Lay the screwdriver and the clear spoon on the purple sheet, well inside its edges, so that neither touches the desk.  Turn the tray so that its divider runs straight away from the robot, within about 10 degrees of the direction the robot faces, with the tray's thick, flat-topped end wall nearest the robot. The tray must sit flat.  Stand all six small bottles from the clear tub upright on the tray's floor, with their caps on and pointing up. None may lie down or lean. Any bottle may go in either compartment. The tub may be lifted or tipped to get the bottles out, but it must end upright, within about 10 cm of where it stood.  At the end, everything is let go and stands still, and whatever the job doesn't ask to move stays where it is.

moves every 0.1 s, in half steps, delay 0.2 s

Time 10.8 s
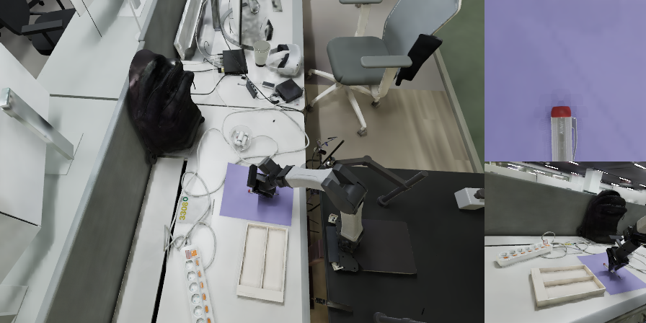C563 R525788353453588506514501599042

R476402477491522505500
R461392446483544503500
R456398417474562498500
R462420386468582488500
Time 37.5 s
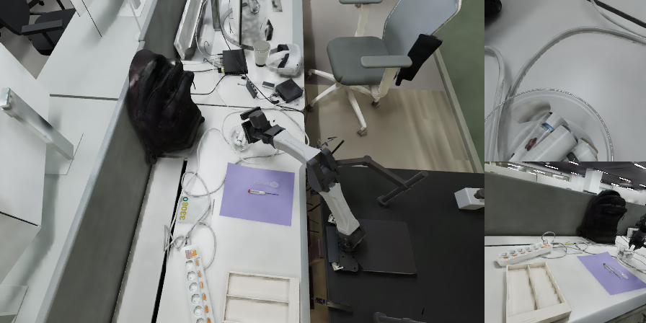C563 R507770420455568558583507556024

R479482562519466514500
R482486538516474512500
R486498517511484508500
R491510512509490504500
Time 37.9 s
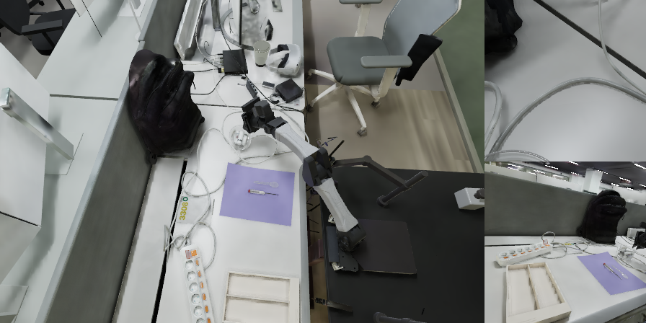C563 R504771434440559554571508570024

R498524508505494502500
R503538505
R504544503
R505548502
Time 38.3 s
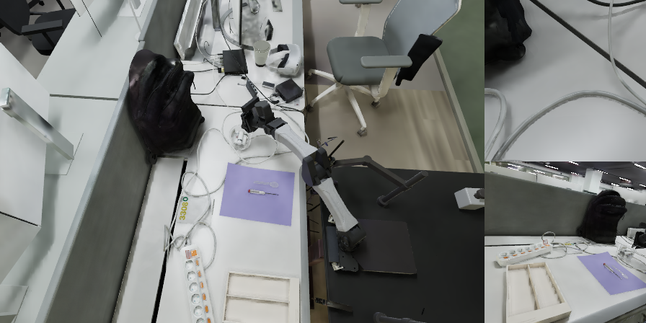C563 R502772435436555554568507573024

R504542500
R505528502
R503516501
R503514501
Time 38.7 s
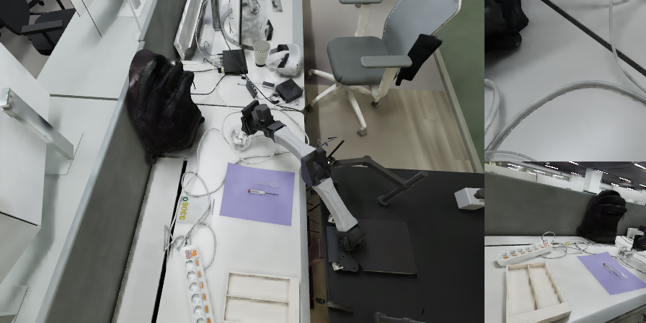C563 R502777435436555554568507573024

R503512501
R503512501
R503512501
R503512501
R504512500
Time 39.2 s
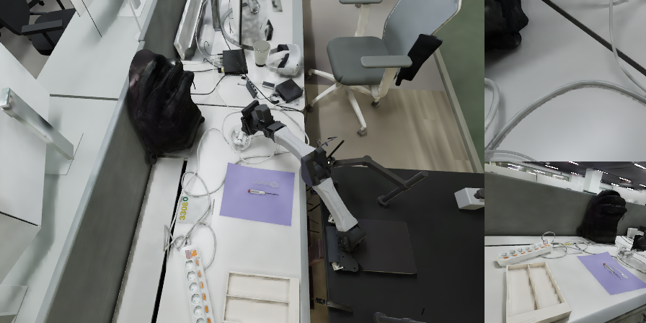C563 R502777435436555554568507573024

R502508499
hold
R501494502
R501490502
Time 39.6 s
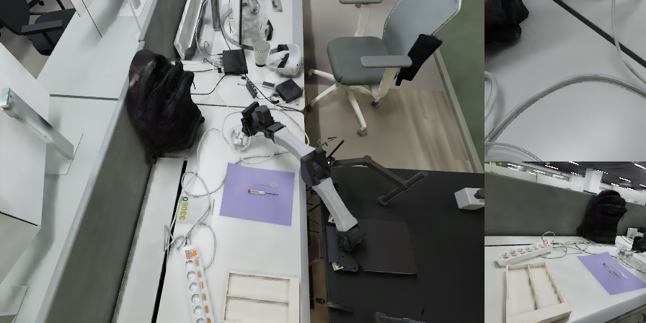C563 R502780435435555553567507574024

R501490502
R499492503
R499490503
R499490503
R499492503
R499492503
R499492503
R499492503
R499492503
R499492503
R499492503
R499492503
R499492503
R499492503
R499492503501500502475
R499492503501500502475
R501494502501500502488
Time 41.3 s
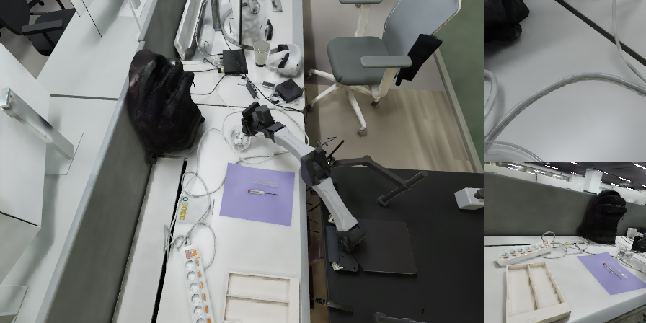C563 R502780435435555552566507574018

R501494502502500499490
R501496502502500499490
R501494502503500501490
R501496502
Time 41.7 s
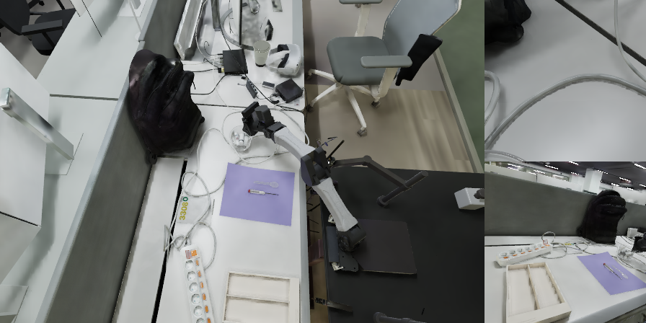C563 R502780435435555552566508575010

R501496502
hold
hold
hold
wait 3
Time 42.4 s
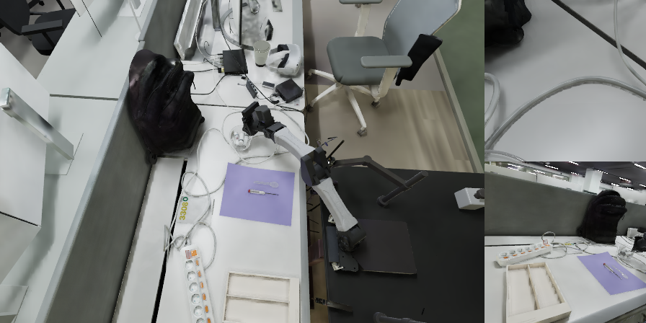C563 R502779435434554552566507575010

hold
hold
hold
R503496498
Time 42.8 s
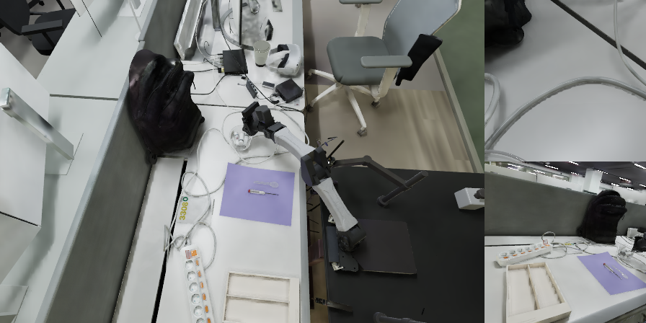C563 R502779435434554552566507575010

R503492498
R503478498
R505462497
R506438494
R506414494
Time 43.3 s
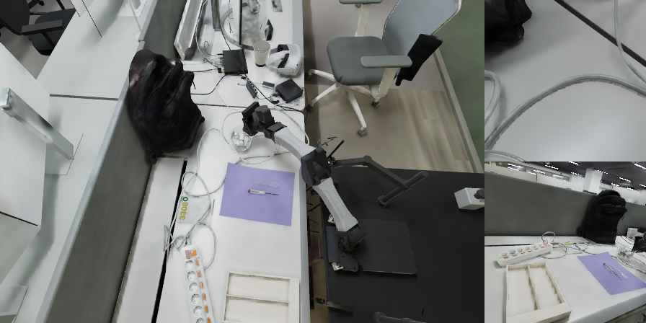C563 R502779435435555552566507575010

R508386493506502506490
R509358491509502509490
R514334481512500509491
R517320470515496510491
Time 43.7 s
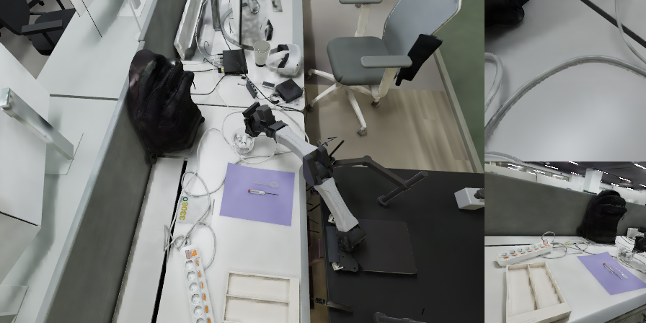C563 R506778431438561549566508574009

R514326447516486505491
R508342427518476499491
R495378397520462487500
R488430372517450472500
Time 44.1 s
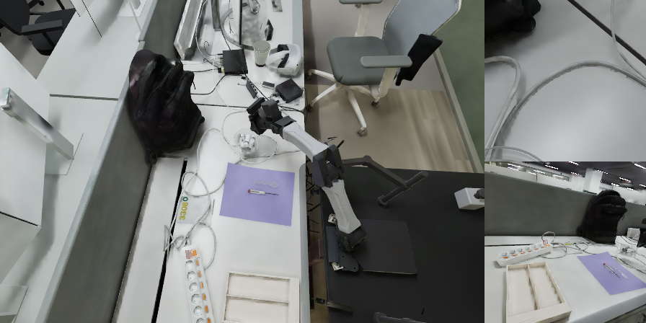C563 R512760424439562549565504576002

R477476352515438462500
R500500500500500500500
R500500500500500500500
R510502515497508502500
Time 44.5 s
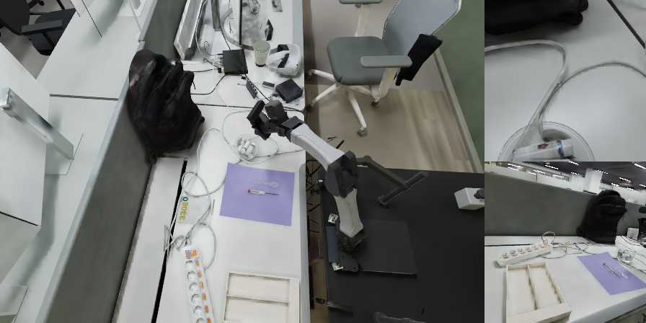C563 R513747406437567540548492587000

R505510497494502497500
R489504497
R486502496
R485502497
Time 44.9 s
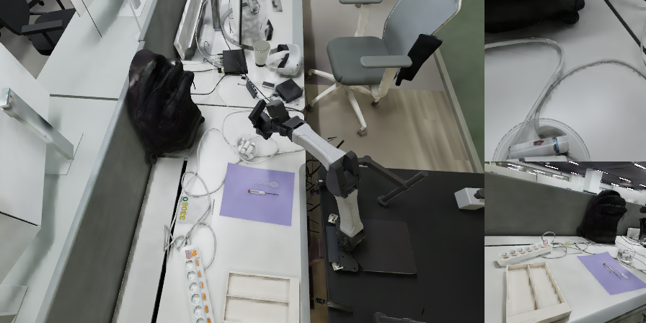C563 R516747408439567542550492586000

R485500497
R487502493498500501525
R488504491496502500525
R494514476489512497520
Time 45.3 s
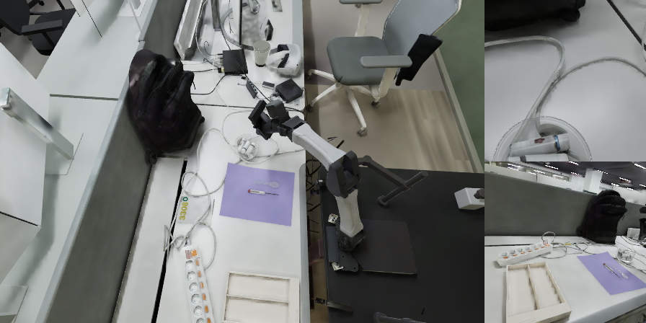C563 R516747408439567542550492586003

R501524465482520492500
R508536448474532487500
R515542437471542484500
R515540441473544485500
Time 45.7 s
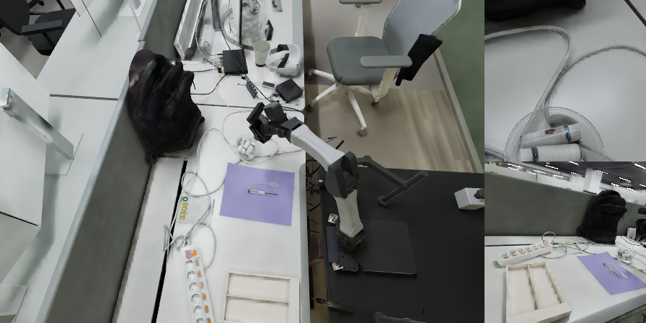C563 R516749405441571540552495585026

R520538445478544485500
R516520466486534492500
R513510479493526495500
R509498488496518497500
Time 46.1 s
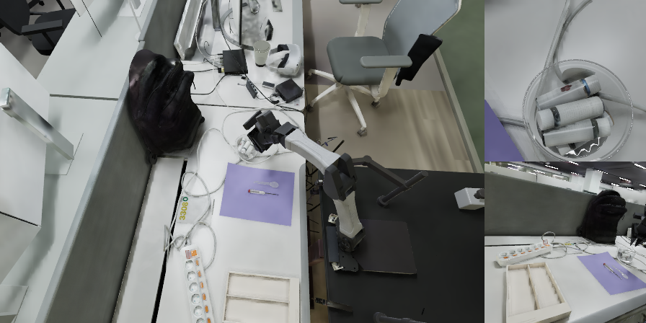C563 R518757394457582537566501575026

R507494492497512499500
R502492492500508500500
R499490494
R499492494
